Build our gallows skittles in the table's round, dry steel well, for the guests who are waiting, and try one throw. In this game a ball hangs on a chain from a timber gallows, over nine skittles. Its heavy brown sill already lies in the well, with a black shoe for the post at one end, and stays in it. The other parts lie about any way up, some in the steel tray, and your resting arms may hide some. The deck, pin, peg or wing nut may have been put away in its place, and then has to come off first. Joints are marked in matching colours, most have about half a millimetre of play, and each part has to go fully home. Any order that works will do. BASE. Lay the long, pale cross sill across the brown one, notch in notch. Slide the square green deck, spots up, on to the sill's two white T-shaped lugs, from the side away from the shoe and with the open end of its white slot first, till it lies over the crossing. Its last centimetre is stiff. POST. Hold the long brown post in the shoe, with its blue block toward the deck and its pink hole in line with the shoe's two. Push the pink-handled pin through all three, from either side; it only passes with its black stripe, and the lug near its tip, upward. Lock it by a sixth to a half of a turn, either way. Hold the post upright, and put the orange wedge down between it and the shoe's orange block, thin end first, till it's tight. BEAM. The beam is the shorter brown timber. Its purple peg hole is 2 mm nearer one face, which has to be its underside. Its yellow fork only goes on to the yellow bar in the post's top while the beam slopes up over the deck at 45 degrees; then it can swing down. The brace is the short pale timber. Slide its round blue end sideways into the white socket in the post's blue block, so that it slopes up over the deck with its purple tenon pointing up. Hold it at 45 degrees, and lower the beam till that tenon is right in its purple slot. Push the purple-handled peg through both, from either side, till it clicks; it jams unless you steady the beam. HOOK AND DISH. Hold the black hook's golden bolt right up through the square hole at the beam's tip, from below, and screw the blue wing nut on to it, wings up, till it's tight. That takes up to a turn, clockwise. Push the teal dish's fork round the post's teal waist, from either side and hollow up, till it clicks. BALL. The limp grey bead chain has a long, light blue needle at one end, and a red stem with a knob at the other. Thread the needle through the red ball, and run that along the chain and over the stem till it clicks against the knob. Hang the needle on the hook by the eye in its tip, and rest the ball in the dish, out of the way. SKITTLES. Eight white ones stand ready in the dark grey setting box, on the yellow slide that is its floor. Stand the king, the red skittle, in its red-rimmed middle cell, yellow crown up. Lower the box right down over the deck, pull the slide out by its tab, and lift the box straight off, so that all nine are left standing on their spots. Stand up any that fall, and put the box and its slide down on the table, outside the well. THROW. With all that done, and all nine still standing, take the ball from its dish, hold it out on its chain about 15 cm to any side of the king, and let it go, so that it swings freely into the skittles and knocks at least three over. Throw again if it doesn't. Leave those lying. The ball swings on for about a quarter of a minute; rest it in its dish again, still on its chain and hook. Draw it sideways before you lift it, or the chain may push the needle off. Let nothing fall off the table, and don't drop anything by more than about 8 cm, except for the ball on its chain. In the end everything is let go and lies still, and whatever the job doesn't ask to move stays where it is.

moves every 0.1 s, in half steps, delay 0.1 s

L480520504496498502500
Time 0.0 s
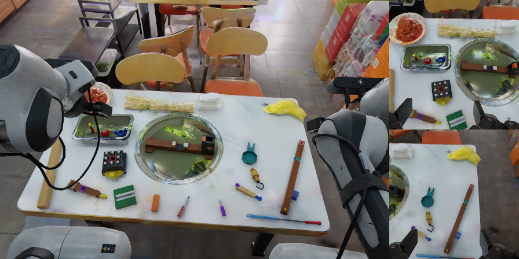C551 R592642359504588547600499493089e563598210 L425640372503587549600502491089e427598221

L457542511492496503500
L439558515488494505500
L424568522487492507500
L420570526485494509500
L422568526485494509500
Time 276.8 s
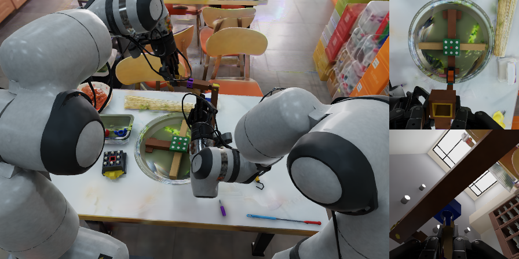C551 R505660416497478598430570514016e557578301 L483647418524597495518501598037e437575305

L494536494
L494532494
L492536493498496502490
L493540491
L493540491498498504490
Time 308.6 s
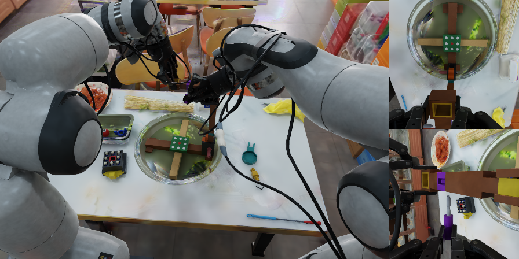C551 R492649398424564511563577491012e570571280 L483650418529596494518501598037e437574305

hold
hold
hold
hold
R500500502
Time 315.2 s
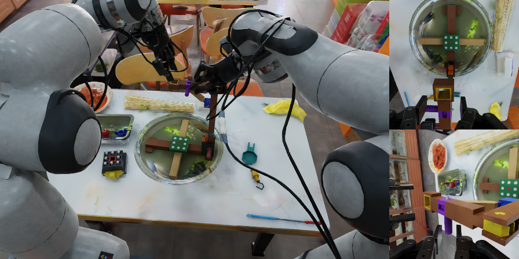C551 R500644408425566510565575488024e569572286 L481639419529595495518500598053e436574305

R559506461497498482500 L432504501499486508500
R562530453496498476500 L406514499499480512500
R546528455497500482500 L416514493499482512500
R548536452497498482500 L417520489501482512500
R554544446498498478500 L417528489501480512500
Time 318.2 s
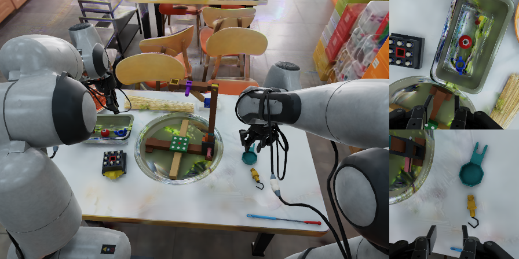C551 R554698379492599490599509507040e571572282 L418693427506600499476502597035e429579317

R530566470501482492500 L453568516501494508500
R530568470501482492500 L455572516501494508500
R528566472501480492500 L459568517501496508500
R526564472500480494500 L460566519501496508500
R522560474500482496500 L463562517501496508500
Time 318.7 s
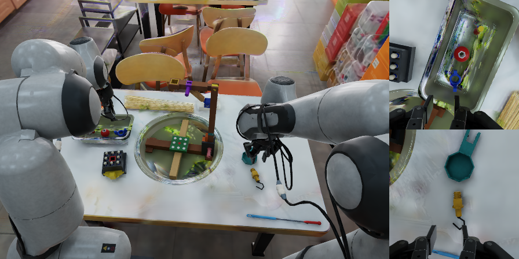C551 R561710375500599488599502515040e570572287 L412706428504600499472502596035e429583324

R516546477500484498500 L471546516502498506500
R509540483502488500500 L477538514504500506500
R503536484504490500500 L483530515
R501534486504492502500 L485528515
R499532484504492502500 L487526511
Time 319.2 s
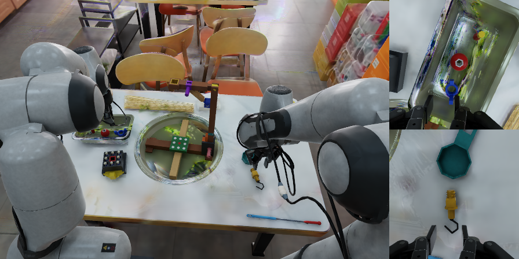C551 R563717374502599487598500518040e569574292 L409713429502600499471502596035e428586328

R499528484504492502500 L487526511
R499528484504492502500 L489526511
R501526484504492502500 L489526509
R501526484502492502500 L489526509
R501520486502492502500 L489520509
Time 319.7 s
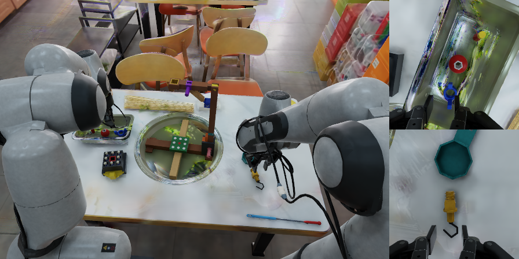C551 R563721373503599487598500518040e569574294 L408717429501600499471502596035e428587330

R499514488504492504500 L491514509
R499510488504492504500 L491508509
R499506488504492504500 L493504509
R497506488504494504500 L493504508
R497506488504494504500 L496504506
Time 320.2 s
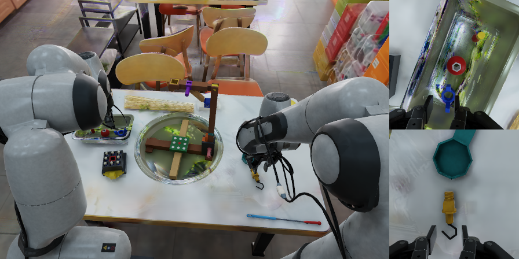C551 R564722373503599487598500520040e569575295 L408718430501600500471500596035e428588331

R495504488502494502500 L498502502
R495500488 L498502502
R495496492
R496494498
R498492498
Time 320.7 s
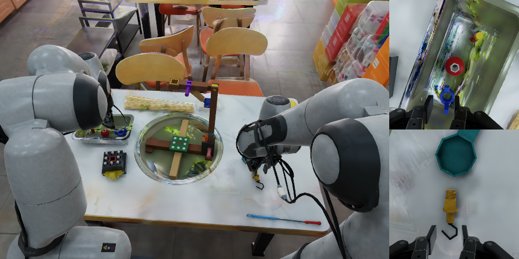C551 R563724372503599488597500522040e569574295 L407718430500600500472500596035e428588331

R498492500
R498492498
R498494498
R498496496
hold
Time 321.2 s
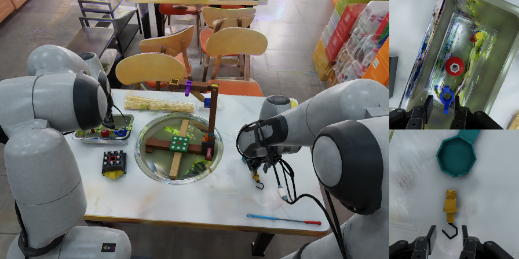C551 R563722372502599489597500522040e569574294 L407718430500600500472500596035e428588332

hold
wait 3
R500522500 L502522500
R500542500 L502542500498498500500
R500544500 L502540502
R500556504 L502546502
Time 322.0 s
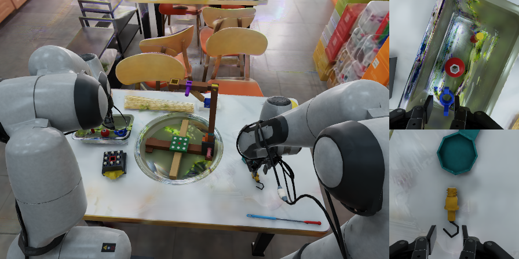C551 R563724370502599488598501522040e569574295 L407722430500600499472501596035e428589333

R501560508 L504544504
R499560510 L506540504
R499556510 L508534505
R499546510 L508524505
R499540510 L510518505
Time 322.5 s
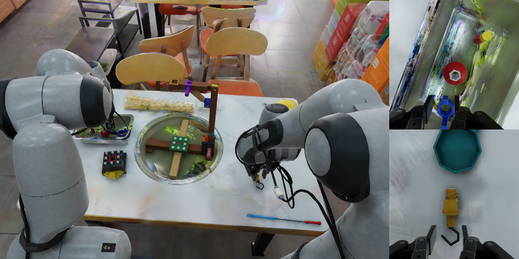C551 R563731369502599487598501522040e568576300 L406729430499600499471501596035e428592337

R499536512 L510516505
R499536512 L510516505
R501536512 L512518503
R501538512 L512520503
R501534512 L512516503
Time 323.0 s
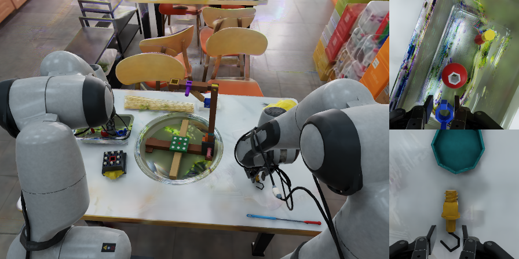C551 R563734369502599488598501522040e567577303 L406733430499600499471501596035e428594339

R501530512 L512510503
R499524512 L512504505
R499520514 L512500505
R499518514 L510498503
R499518514 L504500500
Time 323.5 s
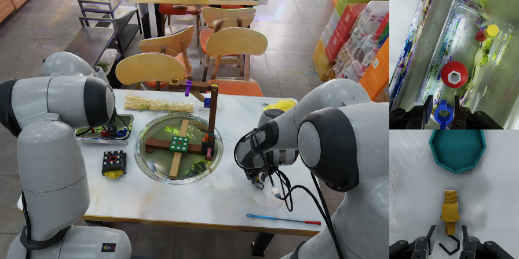C551 R563735369502599488598501522040e567578305 L407733430500600499471501596035e428595339

R499518512
R499514510
R499508510
R499502508
R500498504
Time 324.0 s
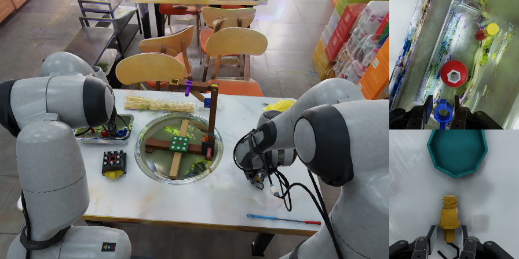C551 R563738371502599488598501522040e567579307 L407734430500600499471501596035e428595339

R500496500
R500496498
R500496496
R500496496
R500496496
R500496496
R500496496
R500496496
R500496496
R500496496
R500496496
R500496496
R500496496
R500496496
R500496496
R500496498
R500498498500502500460 L500498500500500500464
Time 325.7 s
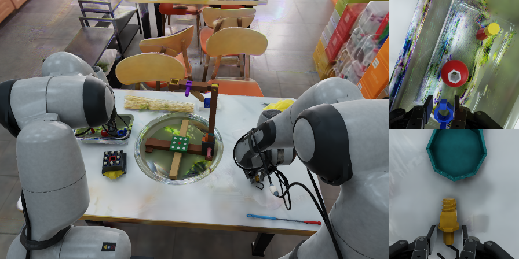C551 R563738371502599488598501522040e567579307 L407734430501600499471501596035e428595339

R500500498500502500460 L500498500500500500464
R500500496500502500461 L500498500500500500466
R500502496500502500478 L500498500500500500482
R500502498500500500485 L500498500500500500491
R500502500502500500485 L500498500500500500491
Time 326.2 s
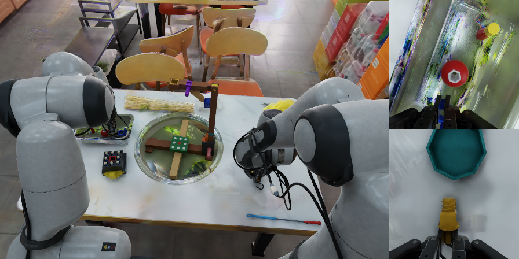C551 R563737371502599488598501522015e567579307 L407734430501600499471501596009e428595339

R500502500502500500485 L502498500500500500491
hold
hold
hold
hold
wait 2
